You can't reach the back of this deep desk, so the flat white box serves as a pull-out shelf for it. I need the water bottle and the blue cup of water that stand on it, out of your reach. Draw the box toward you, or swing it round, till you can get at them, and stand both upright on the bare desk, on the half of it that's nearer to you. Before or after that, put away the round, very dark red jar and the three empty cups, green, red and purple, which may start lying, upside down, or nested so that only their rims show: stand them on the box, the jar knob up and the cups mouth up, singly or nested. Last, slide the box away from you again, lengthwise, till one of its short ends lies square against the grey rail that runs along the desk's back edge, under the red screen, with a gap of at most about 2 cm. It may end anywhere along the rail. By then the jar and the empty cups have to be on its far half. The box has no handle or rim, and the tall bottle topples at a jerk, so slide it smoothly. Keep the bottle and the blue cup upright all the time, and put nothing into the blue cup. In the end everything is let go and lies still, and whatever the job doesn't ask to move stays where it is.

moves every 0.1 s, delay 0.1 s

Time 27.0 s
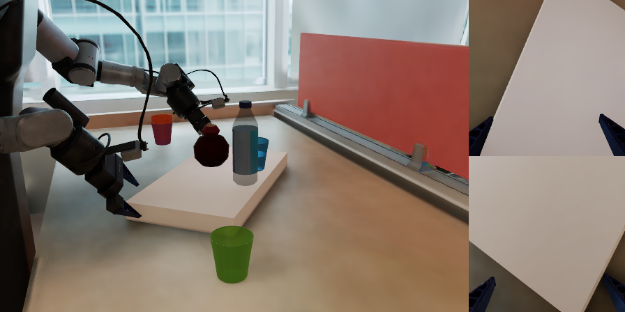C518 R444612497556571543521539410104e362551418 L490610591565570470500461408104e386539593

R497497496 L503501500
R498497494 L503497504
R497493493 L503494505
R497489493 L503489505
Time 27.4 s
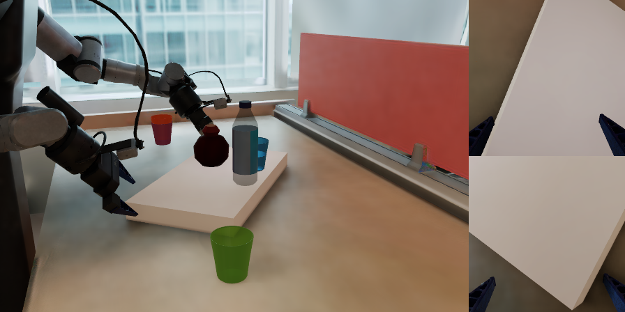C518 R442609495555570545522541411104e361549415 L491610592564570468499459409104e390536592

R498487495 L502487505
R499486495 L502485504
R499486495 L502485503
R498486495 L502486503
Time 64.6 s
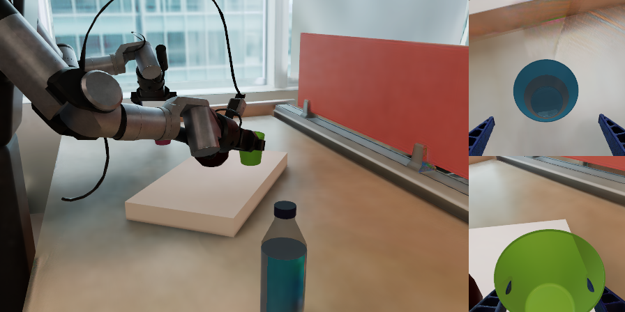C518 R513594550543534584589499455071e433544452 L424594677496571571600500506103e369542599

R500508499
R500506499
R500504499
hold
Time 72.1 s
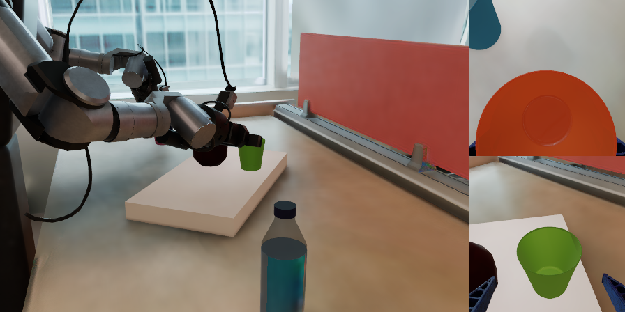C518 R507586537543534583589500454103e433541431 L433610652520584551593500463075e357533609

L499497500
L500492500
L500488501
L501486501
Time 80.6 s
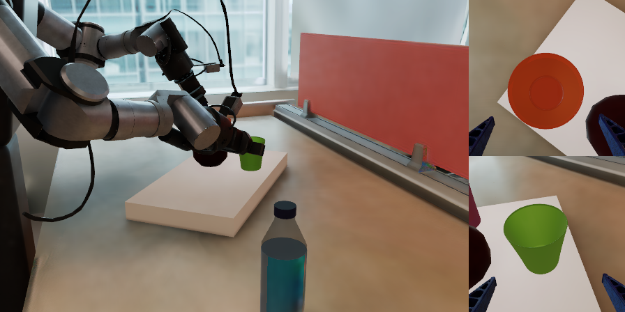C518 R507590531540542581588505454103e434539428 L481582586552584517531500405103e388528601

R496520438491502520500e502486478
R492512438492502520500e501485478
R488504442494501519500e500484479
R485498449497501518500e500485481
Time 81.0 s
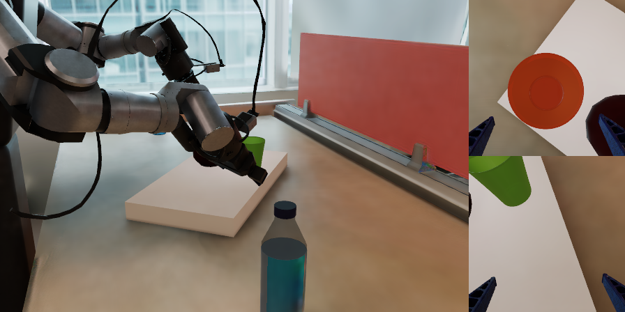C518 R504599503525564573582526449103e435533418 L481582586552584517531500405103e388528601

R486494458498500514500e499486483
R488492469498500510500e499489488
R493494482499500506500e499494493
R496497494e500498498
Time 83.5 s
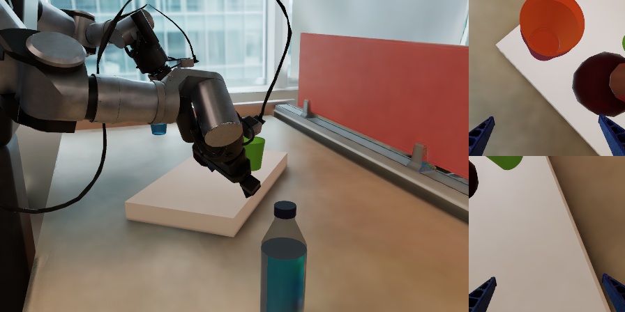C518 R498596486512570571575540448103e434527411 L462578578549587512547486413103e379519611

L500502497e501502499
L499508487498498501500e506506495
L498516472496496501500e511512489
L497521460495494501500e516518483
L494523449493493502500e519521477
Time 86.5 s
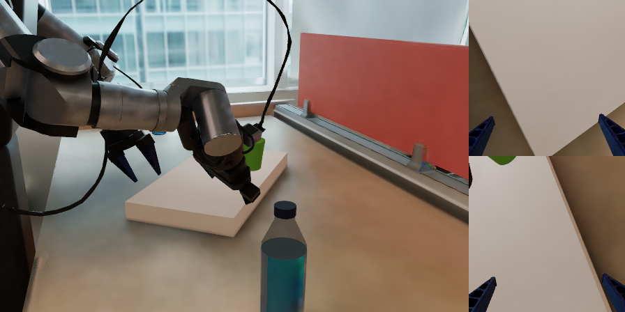C518 R498601488511570571575541448103e435530414 L448601505550587499569459440103e401540571

R502512504 L502514500
R502512504 L501515500
R502513504 L501514499
R501512504 L502513499
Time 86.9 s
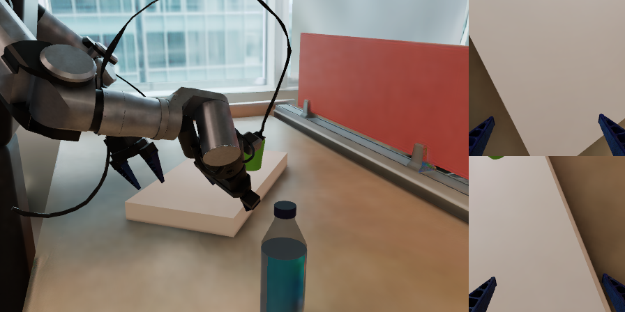C518 R498606490511569571575541448103e435532417 L450606505550586499569459440103e400541571

R500510504 L502512498
R497506504 L505508497e504497497
R493503504 L507504496e507495496
R491502503 L510500496
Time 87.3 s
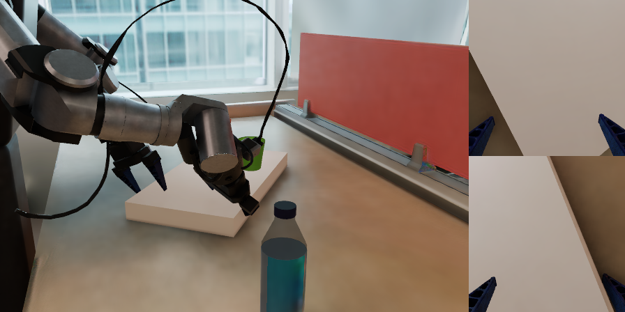C518 R498610491512569571575541448103e435534419 L451610505550587499569460440103e400541570

R491501503 L508500496
R491501503 L508499496
R491502504 L509498496
R491502505 L509496496
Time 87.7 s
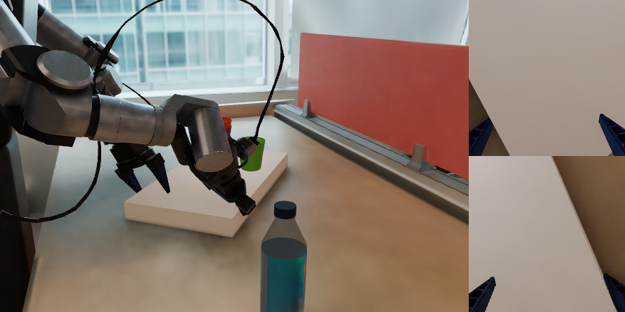C518 R496610491514570570575539447104e433534417 L453611504549587500570461440104e402540569

R490502505 L509495496
R489502506 L509494497
R489502507 L509494499
R487502510501499503500 L508494503499501497500
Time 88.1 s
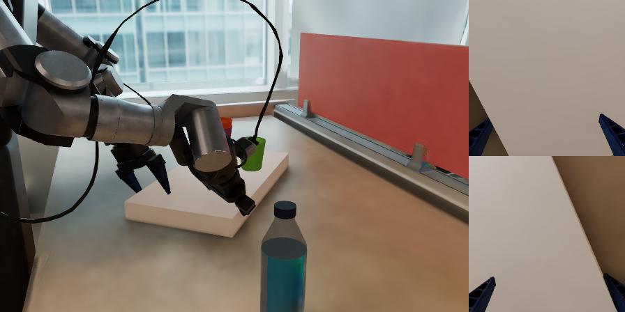C518 R496610491515570570575538446104e432534416 L453612504548588500570462440104e402540569

R485502512501500503500 L508494506499502497500e503492510
R484502513 L508494507499502497500e503492512
R482502514501499502500 L508494509500502497500
R482502515501500502500 L507494510500502497500
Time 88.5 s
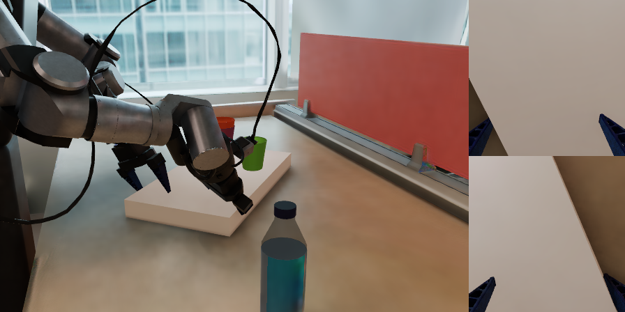C518 R496609492516570570574538444104e432534415 L453612507548588500569462439104e402538572

R481502516 L506493510499502496500
R481502516502499502500 L506493509499503496500
R482502516502500502500 L505493508499503497500
R482502516501500503500 L506493508499503497500
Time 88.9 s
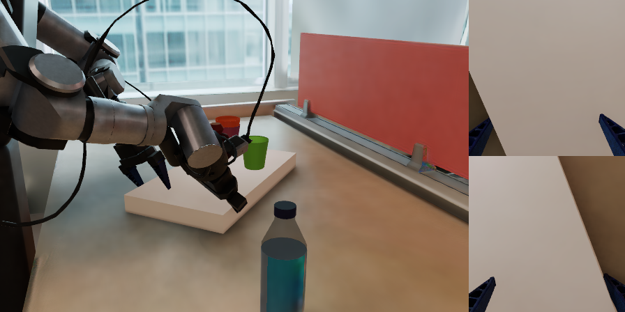C518 R493610496519569569572538442104e430535414 L452612514549587500567462436104e400537578

R481502516501500503500 L505493508499503496500
R482502516 L506493507499503496500
R482502516502500502500 L506493507499503497500
R483502517 L507493508499503497500
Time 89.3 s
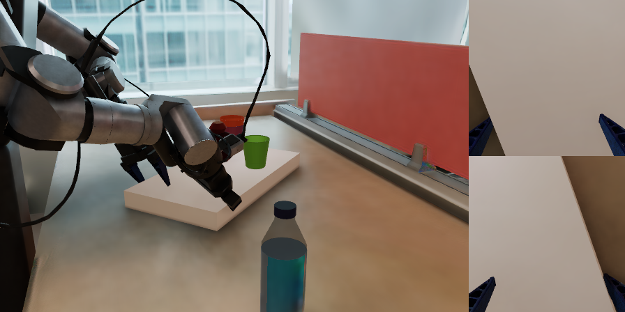C518 R491610499521569569570538440104e429535413 L451612520550587500565462434104e398535584

R483502517501500502500 L507493508498503497500
R483501518 L507493508498503497500
R482501518502500502500 L507493508499502497500
R483501518502500502500 L506493507499503496500
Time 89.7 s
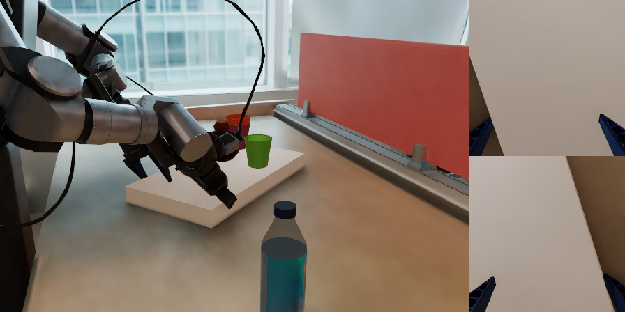C518 R489610502523569568569538438104e429536413 L451612527550586499563462432104e396533589

R483501518502500502500 L506493507499503496500
R484501519502500502500 L507493507499503497500
R484501519 L507493507499503497500
R484501519502500502500 L507493507499503497500
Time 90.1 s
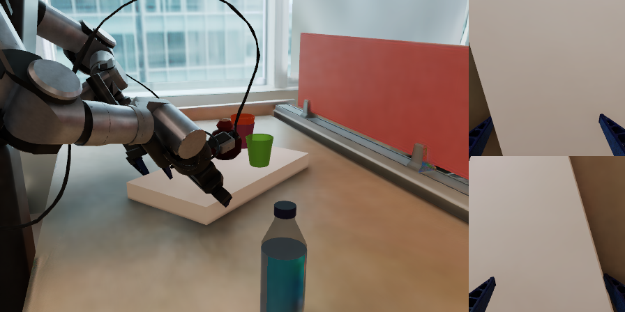C518 R487610505526569568567538436104e428537413 L452612533552586499561462430104e394531594

R485500518502501502500 L507493506498503497500
R485500518 L508493506498503497500
R486500519502500502500 L508494506499503497500
R486500519502501502500 L508494506499503497500
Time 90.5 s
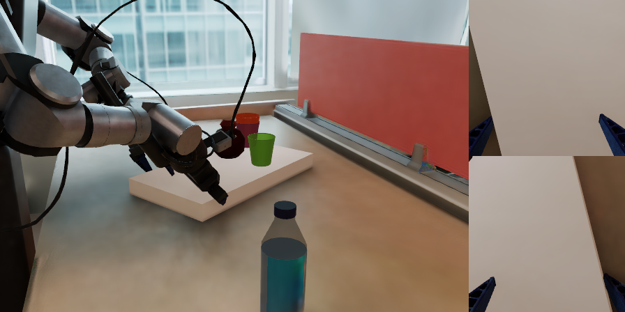C518 R486610508527569567565538435104e427538415 L452612538552585498559462429104e391528598

R485500519 L508494506498503497500
R485499520502500502500 L508494506498503497500
R486499520502501502500 L508494506499503497500
R486499520 L508494506499503497500
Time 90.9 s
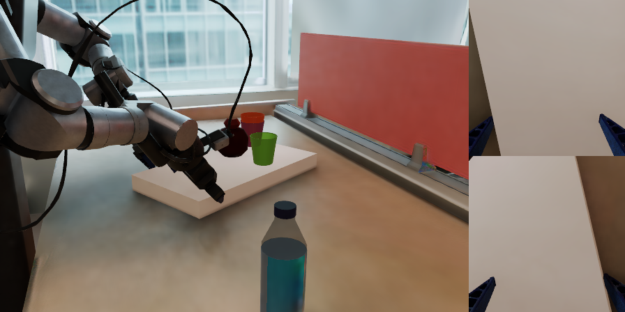C518 R485610513530569566563538432104e427540417 L453612545554584497557462427104e389525602

R486499519502500502500 L509494505499503497500
R487499519502501502500 L510494505499503498500
R487498520503501502500 L510494506498503498500
R487498521503500502500 L511493507498503497500
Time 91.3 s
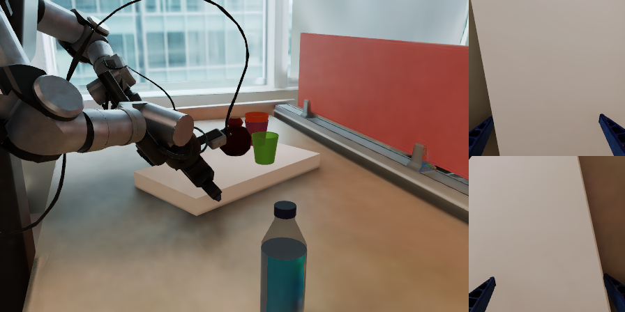C518 R484611516532569565561538430104e425543419 L454612550554584497555462425104e387523605

R488498520502500501500 L511493505499503497500
R489498520502501501500 L512493504499503497500
R489497520503501502500 L512493504499503497500
R489497520503500502500 L512493504498504497500
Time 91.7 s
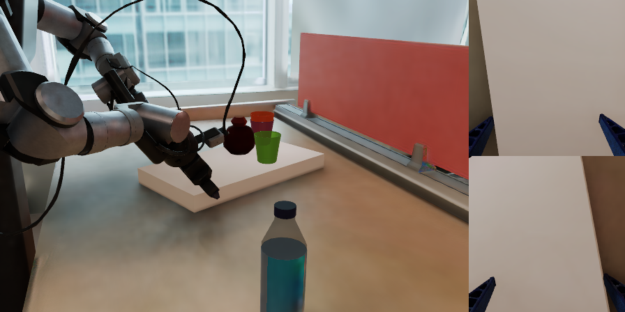C518 R483611520534569564559537429104e424545422 L456612555555584497553462424104e385520607

R490497519503500501500 L511493503498504497500
R489497520503501501500 L512493504499503497500
R490498520 L511493502498503497500
R490497520502501502500 L512493503498503497500
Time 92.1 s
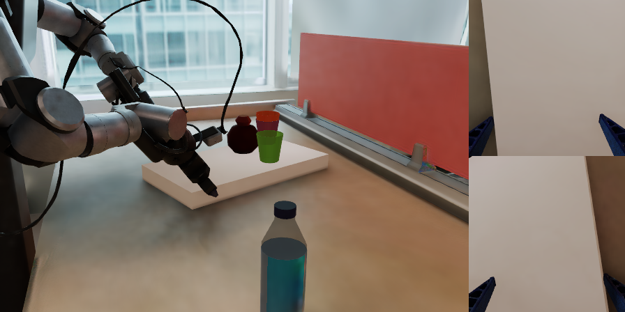C518 R482611524536568564557538427104e423548426 L458612562556583496551462422104e384518609

R491497520502501502500 L512493502498504497500
R492497520503501501500 L513493502498503497500
R493497520503501501500 L514493502498503497500
R493496520 L514493501498504497500
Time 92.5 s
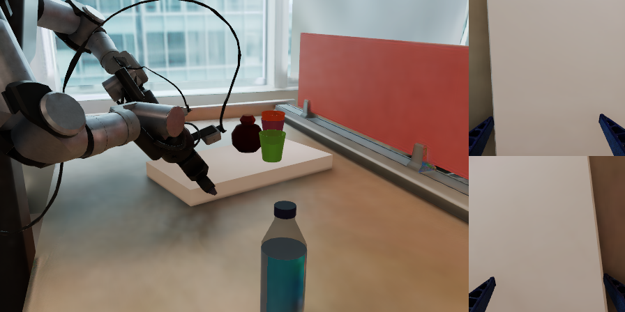C518 R482611528538568563554538425104e422550430 L461612568556582495549462421104e383515611

R492496520502501501500 L514493501498503497500
R493496520 L513493501498503497500
R493496521503500501500 L513493501498504498500
R494496520503501501500 L513492500498504498500
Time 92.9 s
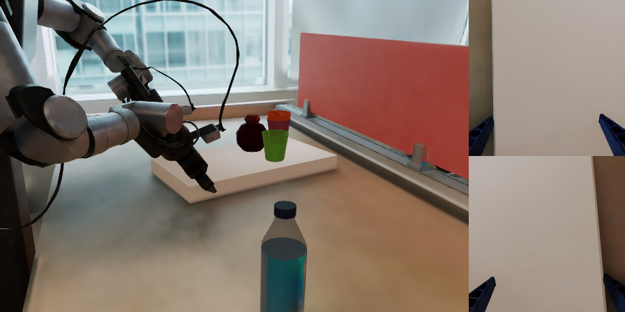C518 R482611532540568562552538424104e421551434 L464612573557582494547462420104e383514611

R494496520503501501500 L514492500498503497500
R494496519503501500500 L515493499498503497500
R495496520 L515493499498503497500
R495496520502501501500 L515493499498504497500
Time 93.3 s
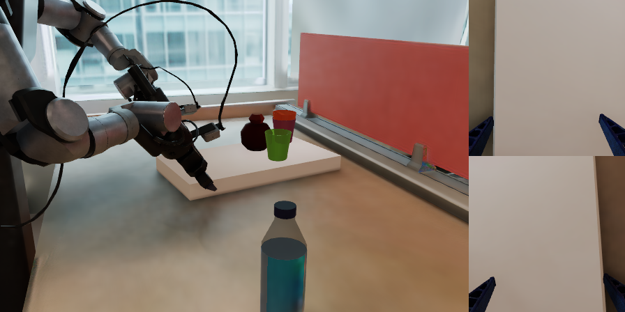C518 R482611536542567561550539423104e420553438 L467612578558582494545462419104e384511611

R496496519 L515493498498504497500
R495495520503501501500 L516493499498503497500
R496495519 L516494497498503497500
R496495519502501500500 L516494497498503497500
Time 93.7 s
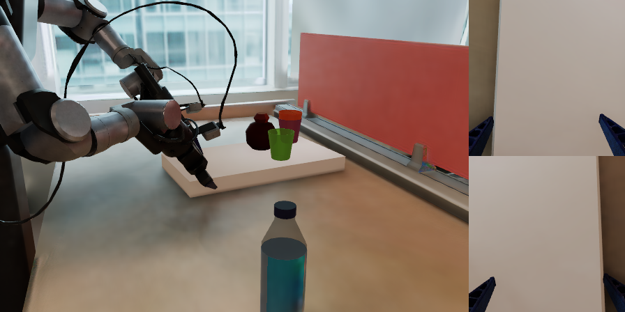C518 R482611540544567560548539421104e419554443 L471612584559581494543462418104e386510611

R497495519 L515494496497504498500
R497495520503501500500 L515494497498504498500
R498495519503501500500 L515495496498503497500
R496495515e504498507 L511495492498503497500
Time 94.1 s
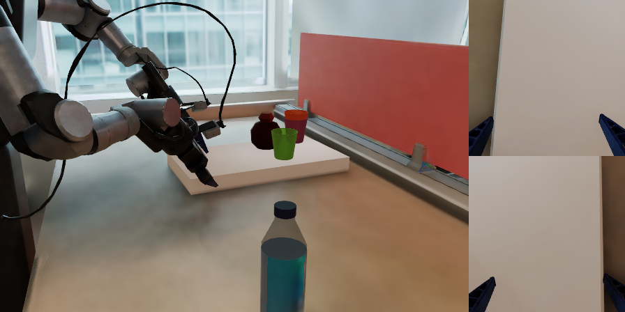C518 R483612543546567558545538420104e419554447 L475611588559580493541462417104e389508609

R498495514e506496505 L512495490498502498500
R500495514 L514495490498502498500
R499495513 L513495490498502498500
R499494513502498500500 L513495489498501498500
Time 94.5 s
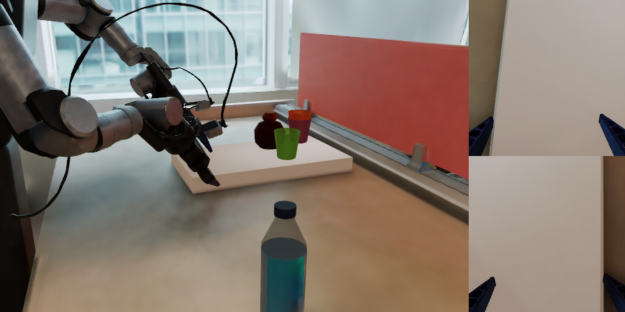C518 R485612545547567558545539419104e421553449 L478611590560580493541462417104e391507608

R501494512502497500500 L514495488498500497500e502507497
R502494511503497500500 L514495488497500497500e501508497
R502494510503498500500 L512495486497500498500
R501495510502498499500 L511496485497500498500
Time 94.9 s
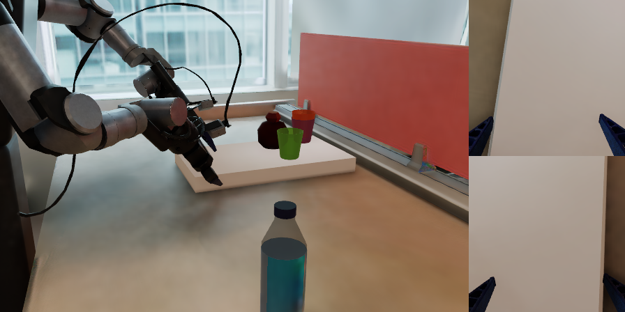C518 R486612546545567559546539420104e423552449 L481611592561579495542463417104e392509607

R502494510502497499500 L511496485497500498500
R501494510502497500500e509494501 L511496486497500498500
R501494510502498500500 L511496485497501498500
R501494510502498499500 L510496485497501498500
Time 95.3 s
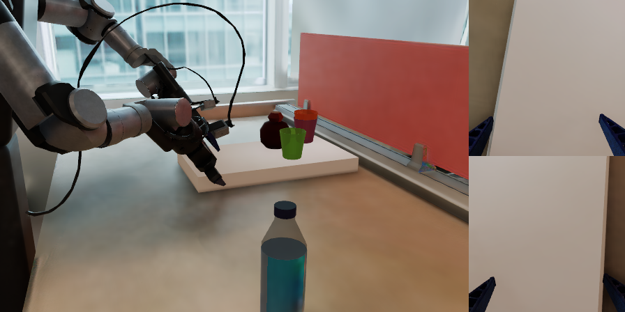C518 R488612546544567559547539421104e425551449 L483611592561579496544462418104e393510606

R500494510503498499500 L510496485498501498500
R500494510503498499500 L510496485498501498500
R501494510502497500500 L510496485497500498500
R501494510502497500500e509493502 L510496486497500498500
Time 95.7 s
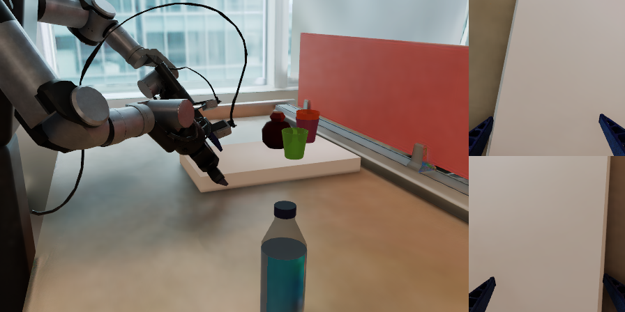C518 R490612546544567560548539422104e426550450 L485611592562579498545463419104e394510605

R501494510 L510496485497501498500
R500494510 L510496485497501498500
R499494510 L508496485497501498500
R499494510502498499500 L509496485498501498500
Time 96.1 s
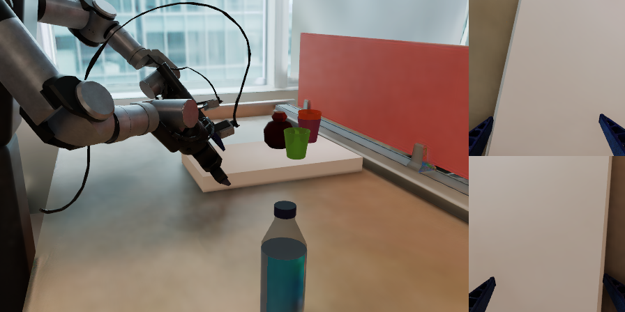C518 R491612547543567561549539422104e429548450 L486611593562578499546462420104e395511604

R500494510502497499500 L510496485
R499493510502498500500e507494501 L508496485497501499500
R498493510 L506496484497502499500
R497494510502498499500 L506496485497502498500
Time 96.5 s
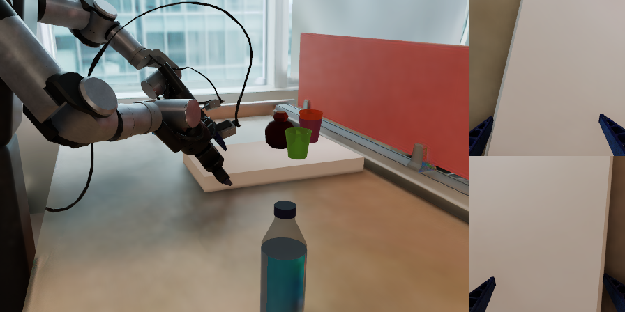C518 R492612547543567561549539422104e430547450 L488611593562578500547462420104e395512604

R497493510503498499500 L506496485497502498500
R496493510503499500500 L506496484497502498500
R496493510 L505496484497502498500
R496494510 L505496485497502499500
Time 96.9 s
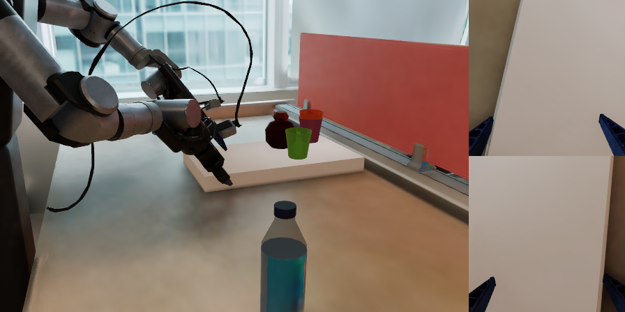C518 R492612547543567561550539423104e431546450 L488611593563578500547462420104e395512604

R496494510 L505496485497502499500
R496494510 L505496485498502498500
R496494510 L505497485498502498500
R496494510 L505496485497502499500
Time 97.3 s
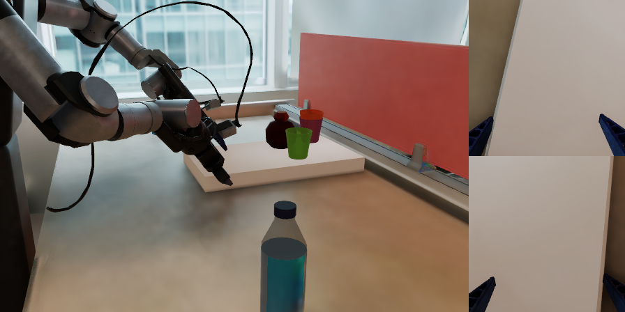C518 R493612547543567561550539422104e431546450 L488611593563578500547462420104e395512604

R496494510 L505496485497502499500
R496494510 L505497485497502498500
R496494510 L505497485497502498500
R496494510 L504497485497502499500
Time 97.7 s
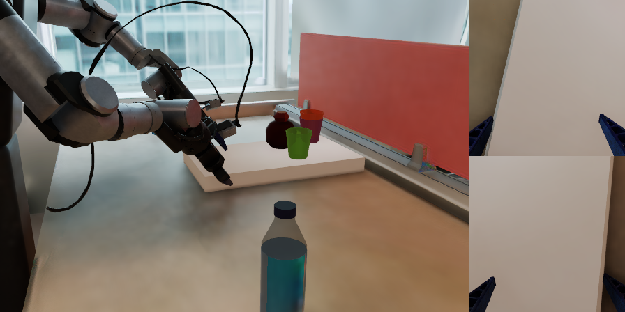C518 R493612547543567561549539422104e431546450 L488611593563578500547462420104e396511604

R496494510 L504497485497502499500
R496494510 L504497484497502499500
R496494510 L504497485497502499500
R496494510 L504497485497502498500
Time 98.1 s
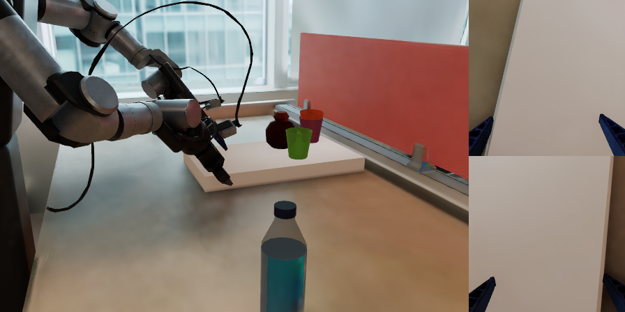C518 R493612547543567561549539422104e431546450 L488611593562578500547462420104e396511603

R496494510 L504497485498502498500
R496494510 L504497484497502499500
R495494510 L504497484497502499500
R495494510 L504497485497502499500
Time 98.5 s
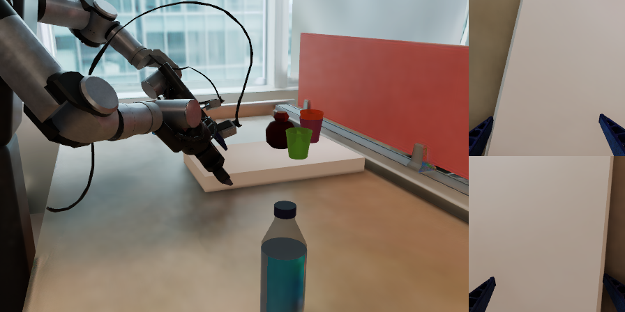C518 R493612547543567561549539422104e431546450 L488611593563578500547462420104e395511604

R497494511 L506497485497501499500
R498494511502498499500 L507497486498501498500
R501494512502497499500 L511497487498501498500
R502494513502497500500 L514497489497499498500
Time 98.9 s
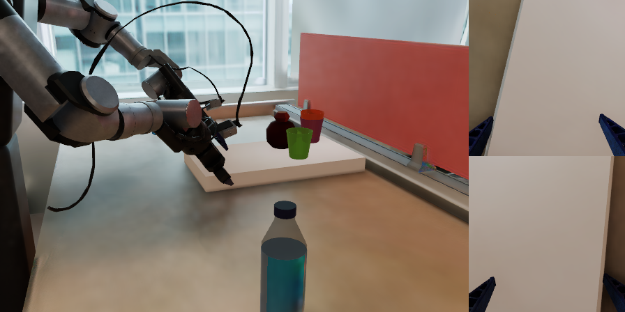C518 R493612547543566561550539423104e431546450 L489611593563578501548462421104e396512603

R504494513502497500500 L515497489498499498500
R505494513503497499500 L515497489
R505494513503497499500 L516496489498500498500
R504494514502497499500 L516496490498499497500
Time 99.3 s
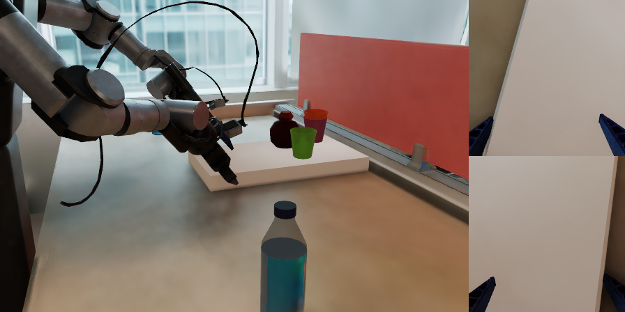C518 R496612548541566563552539424104e434543452 L493611595563577503550462422104e399513600

R504493514502497499500 L516497490498499497500
R504493514502497500500 L516497490498499498500
R502493513502498500500 L513497488
R500493512 L510496487
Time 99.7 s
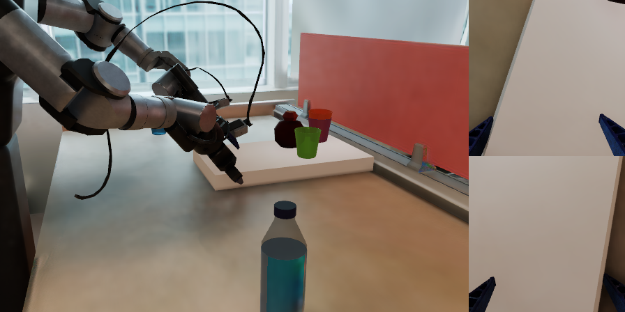C518 R500612549540566564554539425104e436541455 L497611597564577506553462424104e401514597

R498494509503498499500 L506497489498501498500
R498494507503498499500e505495498 L505497491498501498500
R500494500e506495493 L502498494497502499500
R501494496 L500497500498502499500
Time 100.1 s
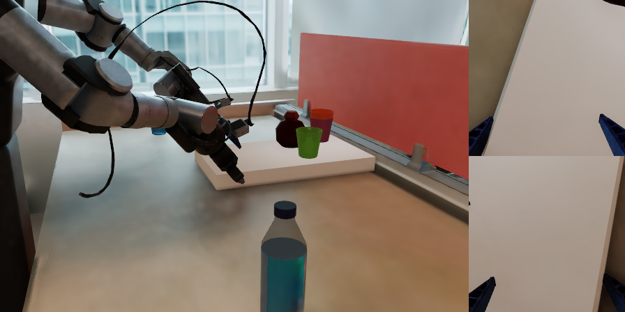C518 R500611549539565565554540426104e437540454 L498611597565576506552461424104e402514596

R501496499 L500498501
R501496496 L499496504
R502494493 L498494506e494499507
R502490493 L498489506e493496509
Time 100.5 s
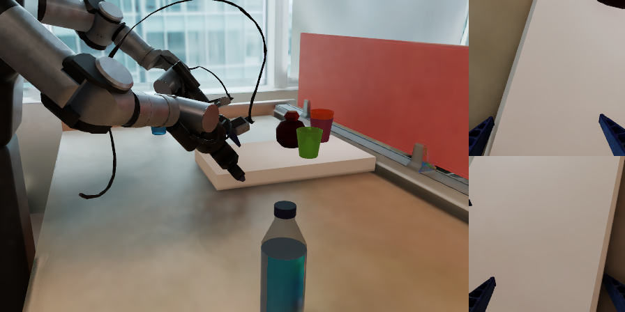C518 R501609548539564566556541428104e438539451 L498609598565576504551460424104e401513598

R501487496 L498488502
R501486498 L499487500
R501486497 L500485501
R501486497 L500485502
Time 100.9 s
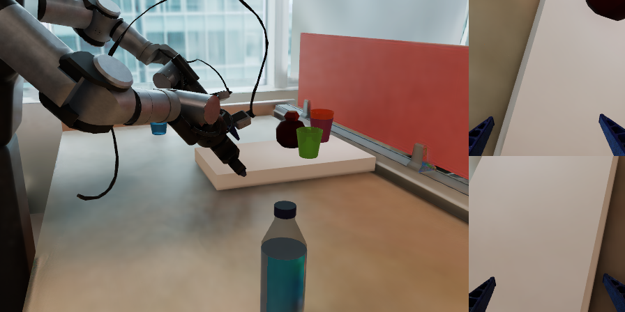C518 R501605546539564566555541428104e439538448 L497605600565576504551460424104e399511601

R502486497 L500485502
R501489498 L500489500
R501492499 L501492499
R501495500 L501496498
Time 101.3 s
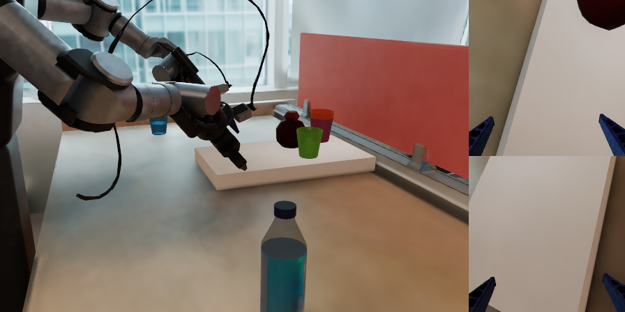C518 R501600544539564566555541428104e440537445 L497600602565576504551460424104e398507603

R501498500 L501497499
L500499498
hold
hold
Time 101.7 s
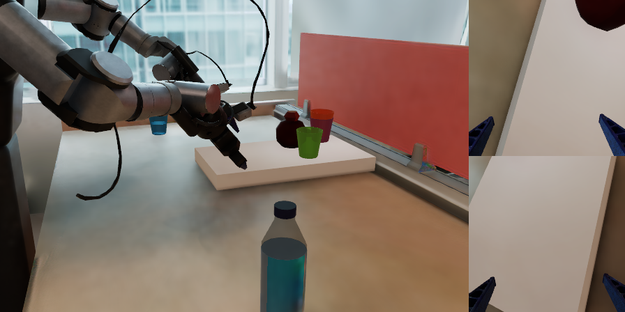C518 R501599544539564566555541428104e440536444 L497599602565576504551460424104e398506603

hold
hold
hold
hold
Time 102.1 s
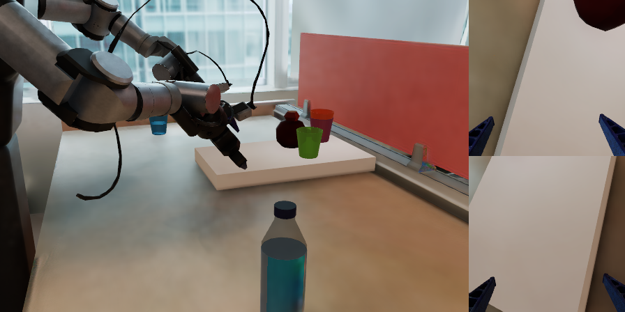C518 R501599544539564566555541428104e440536444 L497599601565576504551460424104e398506603

hold
hold
hold
hold
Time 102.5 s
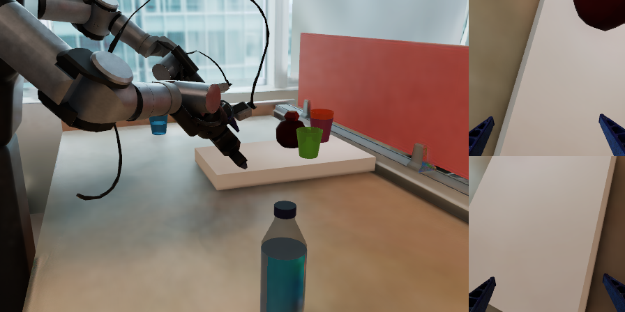C518 R502599544539564566556541428104e440536444 L497599601565576504551460424104e398506603

hold
hold
hold
hold
